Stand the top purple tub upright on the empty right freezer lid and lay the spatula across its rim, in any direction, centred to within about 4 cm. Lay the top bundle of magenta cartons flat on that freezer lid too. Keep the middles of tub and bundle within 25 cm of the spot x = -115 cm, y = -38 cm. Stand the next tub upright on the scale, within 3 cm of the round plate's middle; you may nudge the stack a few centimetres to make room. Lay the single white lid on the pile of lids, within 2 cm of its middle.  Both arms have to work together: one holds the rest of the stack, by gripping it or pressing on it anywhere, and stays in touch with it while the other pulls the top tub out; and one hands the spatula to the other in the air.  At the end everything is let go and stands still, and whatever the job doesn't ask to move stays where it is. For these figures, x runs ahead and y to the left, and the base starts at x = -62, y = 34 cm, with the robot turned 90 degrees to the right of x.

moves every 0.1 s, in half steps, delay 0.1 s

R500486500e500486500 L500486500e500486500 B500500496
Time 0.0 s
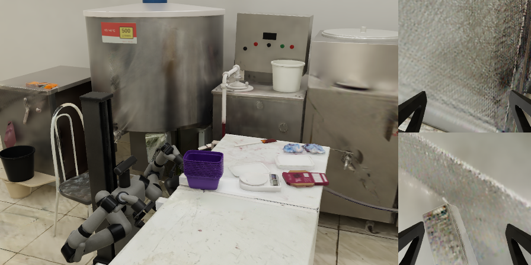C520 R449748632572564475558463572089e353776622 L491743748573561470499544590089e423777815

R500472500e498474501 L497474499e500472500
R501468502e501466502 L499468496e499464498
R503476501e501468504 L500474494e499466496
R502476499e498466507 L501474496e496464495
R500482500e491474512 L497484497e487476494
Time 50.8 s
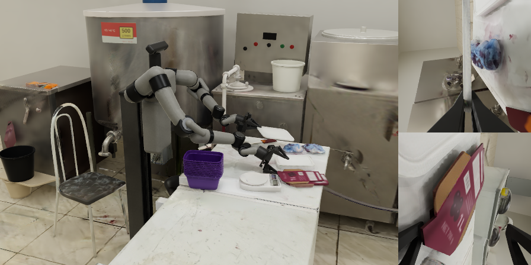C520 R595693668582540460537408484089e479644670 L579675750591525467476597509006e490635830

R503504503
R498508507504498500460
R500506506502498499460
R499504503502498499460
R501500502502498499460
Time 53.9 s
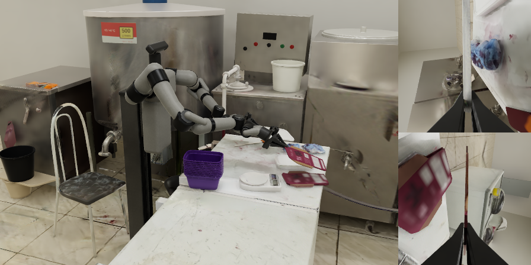C520 R596669668583540461537408484003e479634661 L579675750591525467476597509006e490635830

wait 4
R492486467500502500498
R485470435500504500498
R477456391497508499498
R476442370497508499498
R469444369497508499498
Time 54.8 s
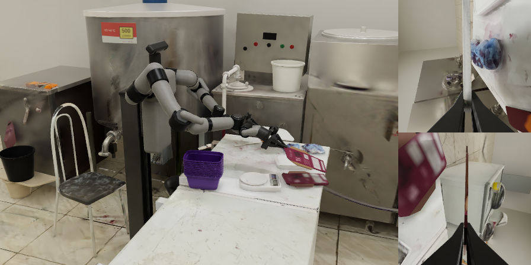C520 R592664655582540458536408482003e474631654 L579675751591525467476597509006e490635830

R463450371499508498498
R455464376500506500498
R446474375498508501498
R436486377498508501498
R431498381500508500498
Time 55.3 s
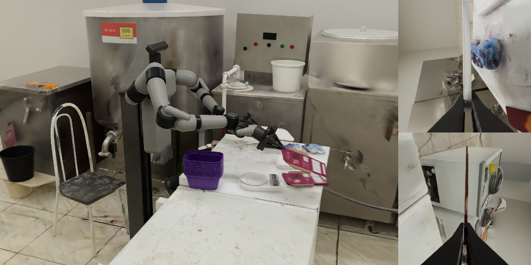C520 R581654623579539452533408481003e460623641 L579675751591525467476597509006e490635830

R427500382498508501498
R426500380498508501498
R427498382497508499498
R425496383497508499498
R424502385498508501498
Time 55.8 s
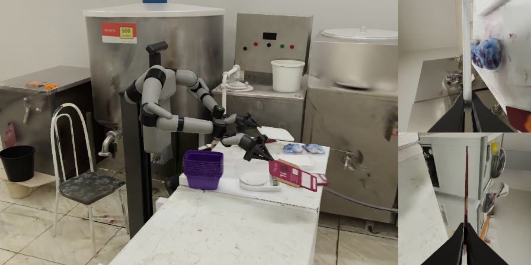C520 R565654597576538447532407479003e446619634 L579675751591525467476597509006e490635830

R422504380498508501498
R416522388500508500498
R412542400500508500498
R413576430500506500498
R414598451501506502498
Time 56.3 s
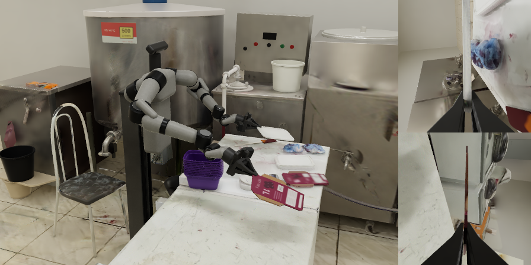C520 R544659569573536442529407478003e435616631 L579675751591525467476597509006e490635830

R427596469
R438584476
R460556483
R478540487
R496530495
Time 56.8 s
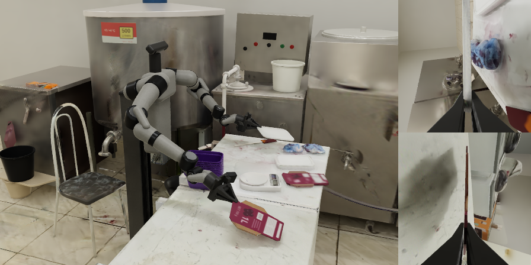C520 R528681562571539441530408476003e431622632 L579675751591525467476597509006e490635830

R504534501
R507524506e502532506
R504510505e497520503
R501514504505500507526
R503522503511500513526
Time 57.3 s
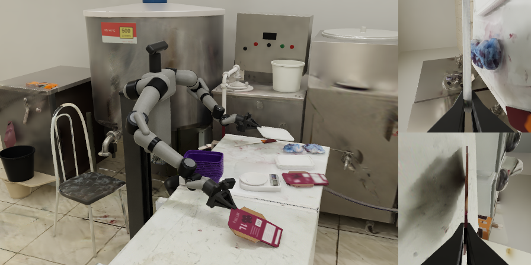C520 R527686561571538440529407476003e431628633 L579675751591525467476597509006e490635830

R501526502513500517519
R503524501513500517500
R501528502514500516500
R501528502514498516500
R503524503512498515500
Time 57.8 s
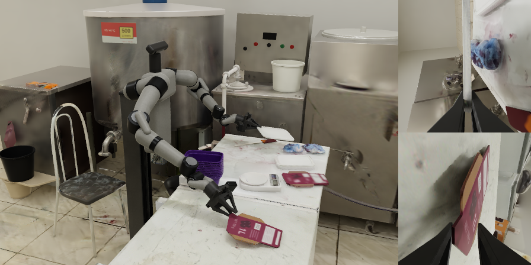C520 R527692561564553444540415466027e433627633 L579675751591525467476597509006e490635830

R503522503511498513500
R504518505510498509500
R503514503507498508500
R503514503505498507500
R505514502505498507500
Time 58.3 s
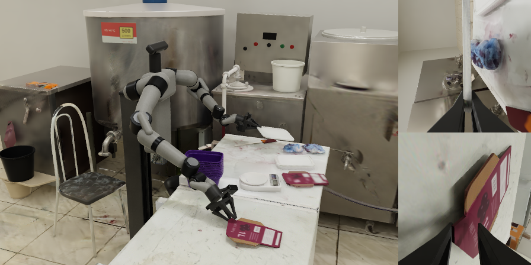C520 R526698562558564450550423459027e435628633 L579675751591525467476597509006e490635830

R505508502
R505500502
R504494501
R504496501
R504496501
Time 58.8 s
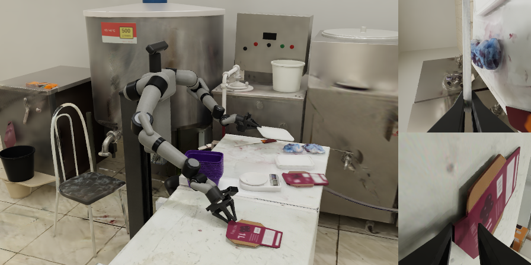C520 R526700562556567451552426458027e437628634 L579675751591525467476597509006e490635830

R504496501
R504496501
hold
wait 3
R490496508 L517500464500508500495
R480496516 L533500428501516502495
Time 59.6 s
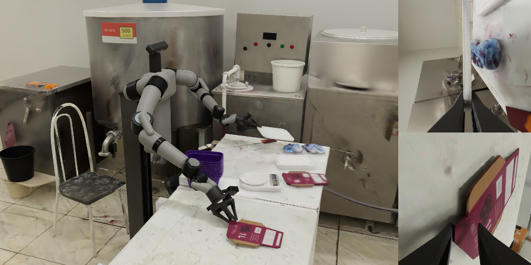C520 R527700563557567452552426458027e436628633 L580675750591525467477597510006e490636829

R471492519 L551496390499522503495
R462492514 L562490373498526501495
R466462512 L563486370496526499495
R473434512 L560484372496526499495
R466412523500498506500 L546488394498522501495
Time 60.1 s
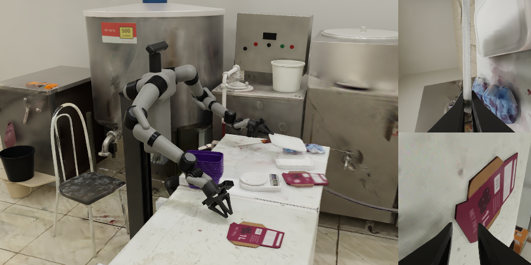C520 R522696569557568454552426457027e429619632 L593676725582527450477596515006e498647815

R461402538502496512500 L535488415498518501495
R449412564506490521500 L517490453500510500495
R440426581510486526500 L505496483
R435432590511484530500 L498498494
R437430589511484530500 L499498496
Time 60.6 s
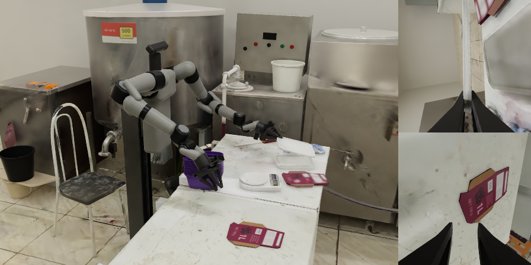C520 R512676586550578464567438459027e419593634 L599675711577528442478596516006e505649804

R439434595513484529500 L497498497
R438442599513482529500 L497498497
R436456604514482531500 L499498496
R435462607514482533500 L499496498
R435474613516482532500
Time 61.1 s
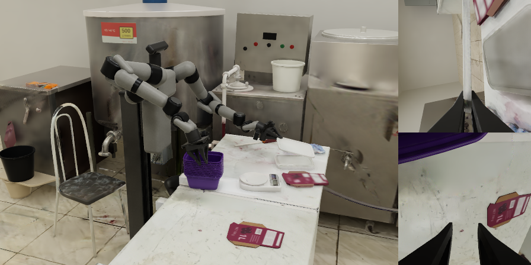C520 R498662611531593480587464467027e408573645 L599675711576528442478596517006e505649803

R433482614516482532500
R436490609516482532500e465482532
R440490603515482531500e465494526
R460488583510484522500
R475488571507486514500
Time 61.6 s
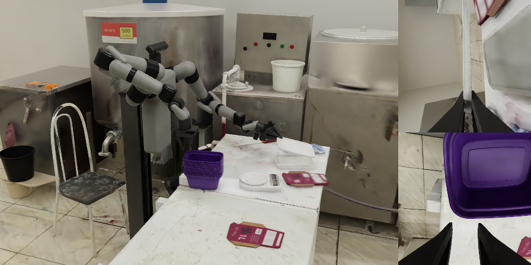C520 R482659638505600497597494478027e401566653 L599675711576528442478596517006e505649803

R481496535503494509500
R498494513
R506496500
hold
hold
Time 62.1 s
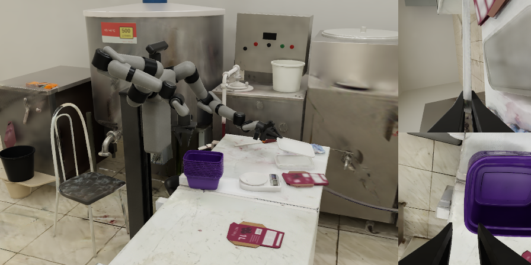C520 R479658645500600500599500484027e398567654 L599675711576528442478596517006e505649803

hold
hold
hold
L498512501
L496526501
L495536504
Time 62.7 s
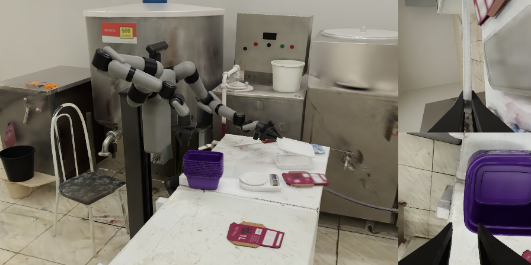C520 R479658644500600499599500483027e398567654 L599676711576528442478596517006e505649803

L492540503
L492540501
L492540501
L494526500
L496514500
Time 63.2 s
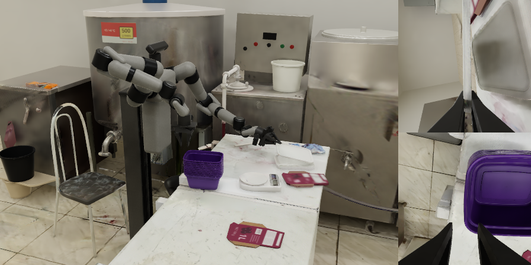C520 R479658645500600499599500483027e398567654 L598684712576528442478596518006e504651802

L497508497503500508523
L497514499509500514523
L496518501513500517517
L503508501510498516500
L504508505512498515500
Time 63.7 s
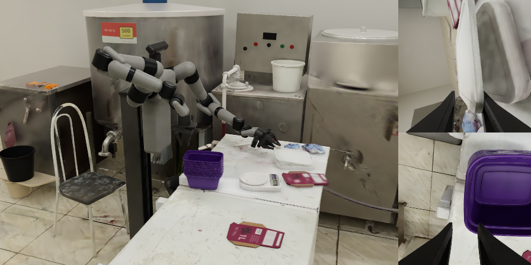C520 R479658645500600499599500483027e398567654 L597688711573538443470592524027e504650802

L501512504513500517500
L500512504511500517500
L502510506513498517500
L501514504513498517500
L501514504510498516500
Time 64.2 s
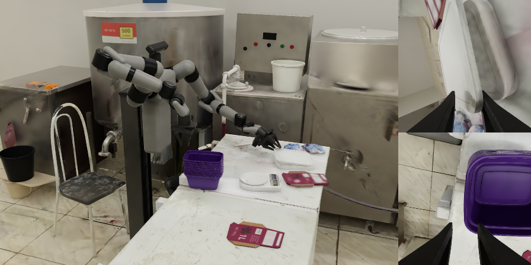C520 R479658645500600499599500483027e398567654 L597691711566555449457584534027e507647802

L503510503507498512500
L501510502505498509500
L499508498505498509500
L500510500503498509500
L500508500503498508500
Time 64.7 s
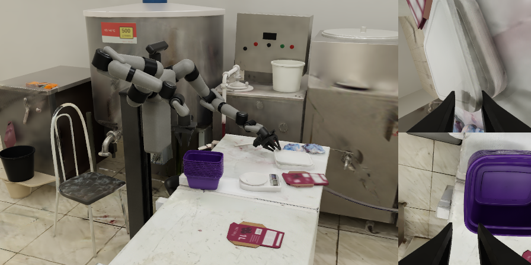C520 R479658645500600499599500483027e398567654 L597693712561563453450577540027e509645801

L501508502505500507500
L500506500502500506500
hold
hold
hold
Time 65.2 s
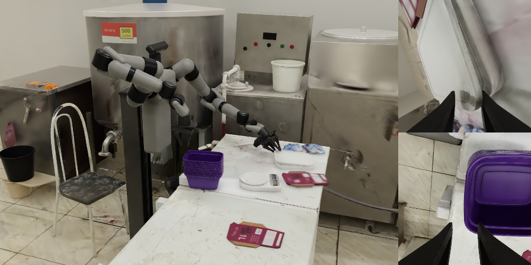C520 R479658645500600499599500483027e398567654 L597694713560567455448575541027e510644801

L489500506
L480496514
L473490520
L473498531
L474470527
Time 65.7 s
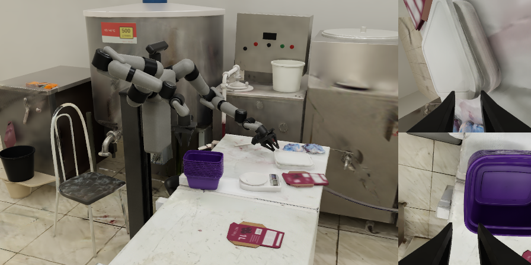C520 R479658645500600499599500483027e398567654 L594691714559566454448575541027e509642804

L475436520
L449434495495512498529
L426442474486524492529
L400476454480534492516
L383508443479538495500
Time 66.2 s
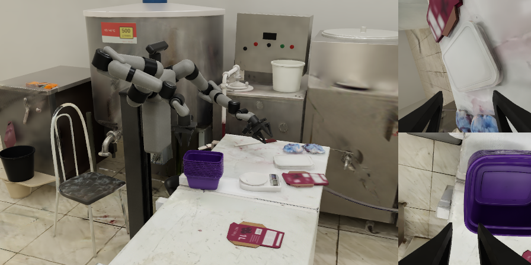C520 R479658645500600499599500483027e398567654 L581677711556561443456580541054e506637813

L377520437479540495500
L382508435478540491500
L387500435475540490500
L384500434476540492500e491520488
L381502431476540492500e496526478
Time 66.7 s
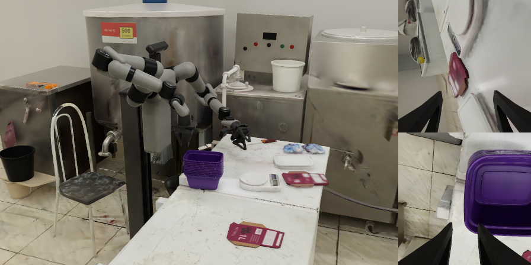C520 R479658645500600499599500483027e398567654 L551679695533544416476590537055e501641815

L385500431476540492500
L390494432473538491500
L385496429474540493500
L383502432476540494500
L395496434476536492500
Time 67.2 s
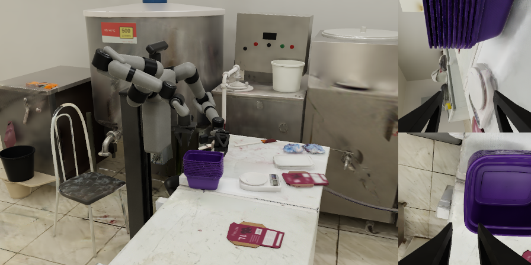C520 R479658645500600499599500483027e398567654 L521679678502523403495597523055e500650807

L417494447481528494500
L432496459484522497500
L465496479491512499500
L486498492
hold
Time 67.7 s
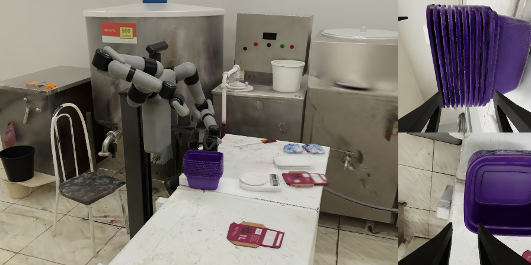C520 R479658645500600499599500483027e398567654 L505679667483511402502599511055e500657797

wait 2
L498514482
L497524463500502500500
L492520460
L492508467
L492508477
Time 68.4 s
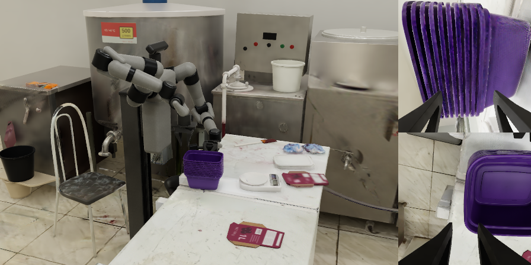C520 R479658645500600499599500483027e398567654 L505683662483512402502599512055e499659791

L493510481
L492508484e485518482
L492508484e483520483
L493510488
L499514492
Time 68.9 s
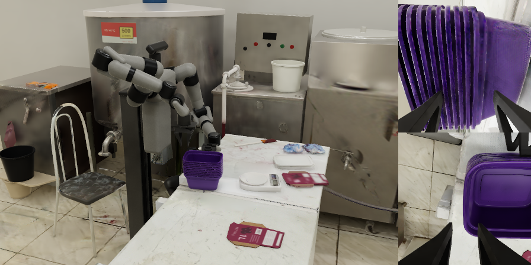C520 R479658645500600499599500483027e398567654 L503685657482511402502599510055e497663786

L500508496
L502506499
L501506502
L501506502
L501506502
L503506501
L501504502
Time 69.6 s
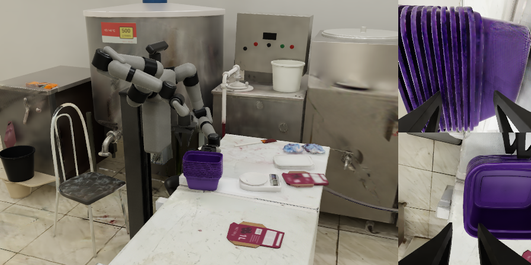C520 R479658645500600499599500483027e399567654 L503686656482510402502599510055e497664785

L501504502
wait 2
R499522503 L500504500
R498548505 L502508499
R495554510 L500508500
R498542511 L501504502
R501528504e501524487 L501504502
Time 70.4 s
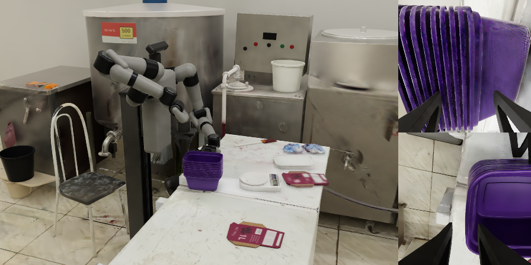C520 R479666645499600499599500483027e401569651 L503686656482510402502600509056e496664784

R501524504e498524490 L499504503e489510500
R509506495 L501504502e489510500
R512492493 L501504502
R503496497
R500496496
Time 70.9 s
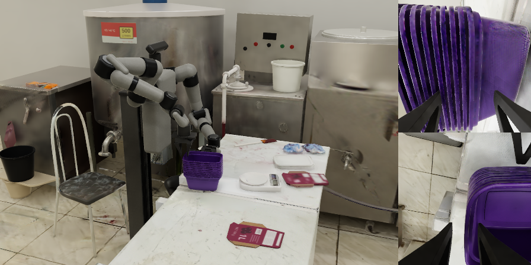C520 R479670647500600500599500484027e402573649 L503686656482509402502600509056e495665784

R500496496499502498473
R500496496499502498473
R499498496500502500487
hold
hold
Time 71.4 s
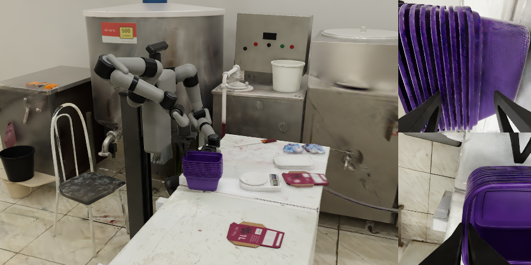C520 R479670646500600500599500484005e401573649 L503686656482510402502600510056e495665784

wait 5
R500482500
R500462500
R500448500
R501442502
R501428502
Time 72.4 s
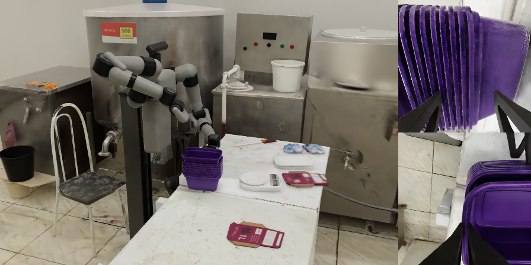C520 R479664645499600500598501482005e399571652 L503686656482510402502600510056e495665784

R503412503e460498530
R505414507e462504525
R512422504498494494496
R513454506499494496496
R502486506
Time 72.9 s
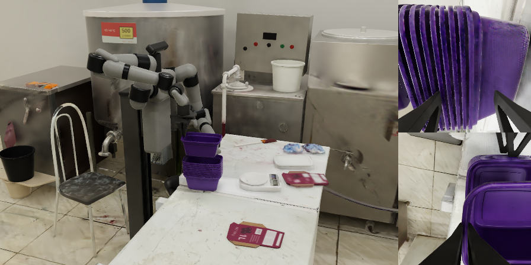C520 R479646645500600499598500482005e392570657 L503686656482510402502600510056e495665784

R500500506
R500500506
R500500506
R500500506
R500500506
R500498504
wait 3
R495504463
R489508425
R483514378
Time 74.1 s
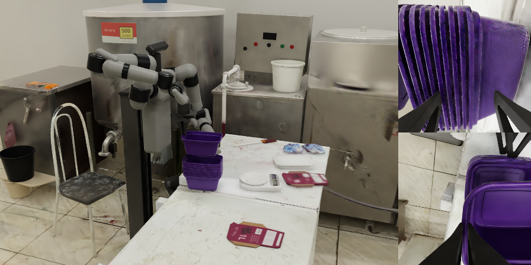C520 R478646642499600500599501484005e392570657 L503686656482510402502600510056e495665784

R484514365
R482522358
R484532365
R485548373
R486558375
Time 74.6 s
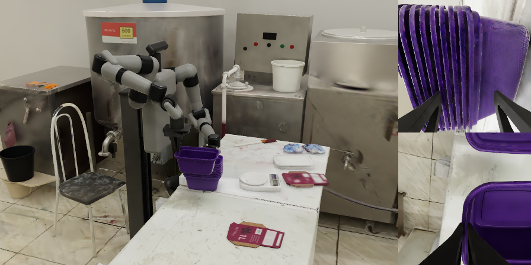C520 R473651608500600500598500482005e400572651 L503686656482510402502600510056e495665784

R486572381
R488580387
R489588393
R489590395
R491584412
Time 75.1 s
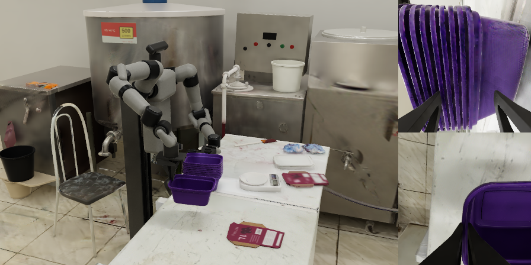C520 R469668577500600499598500482005e416584638 L503686656482510402502600510056e495665784

R491578429
R497570463
R499568492
R501552504
R504534500
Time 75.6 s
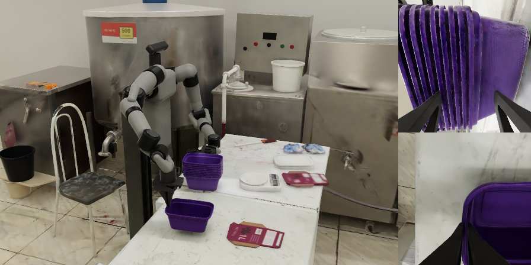C520 R467684564499600500598501482005e430601632 L503686656482510402502600510056e495665784

R501512497
hold
hold
hold
R499500498499500498520
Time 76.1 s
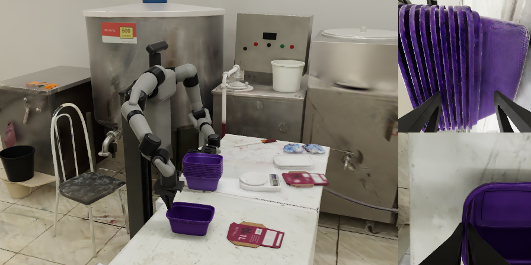C520 R468687564499600500598500483005e431603631 L503686656482510402502600510056e495665784

R499500498499500498520
R497500499500500500515
hold
hold
hold
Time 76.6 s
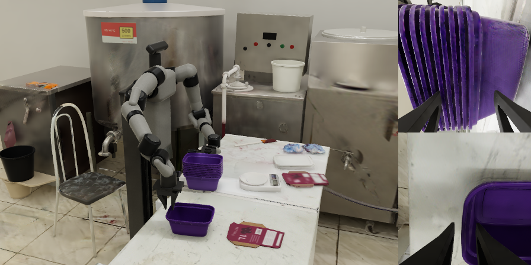C520 R468687564500600499598500483023e430602632 L503686656482510402502600510056e495665784

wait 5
R501466502
R501430502
R508414533
R512414562
R512438598
R515450612
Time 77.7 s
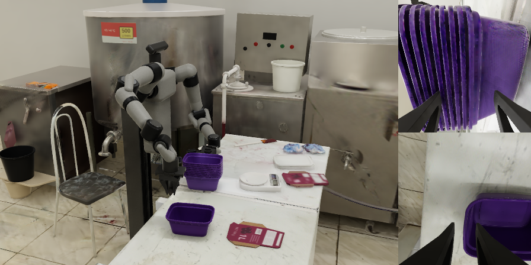C520 R469677572498600501599502484023e423591634 L503686656482510402502600510056e495665784

R518458623
R519458621
R515460622
R514462625
R515464627
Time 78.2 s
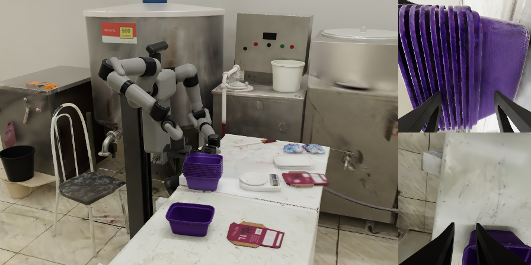C520 R474668608500600500599500484023e405576646 L503686656482510402502600510056e495665784

R515466627
R515468622
R514472619
R509478595
R507482576
